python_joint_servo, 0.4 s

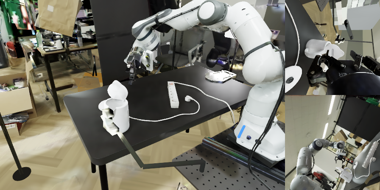R joints -6 50 28 -80 37 88 -38, 514 351 257, -67 65 -37, -26 26 93, 88. Camera -342 790 680, 75 -46 -48, -52 -85 0
arm.servo_j([-0.110, 0.880, 0.487, -1.390, 0.643, 1.536, -0.662])
arm.gripper.move(0.088)

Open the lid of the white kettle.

arm.servo_j([-0.114, 0.855, 0.484, -1.413, 0.660, 1.540, -0.665])
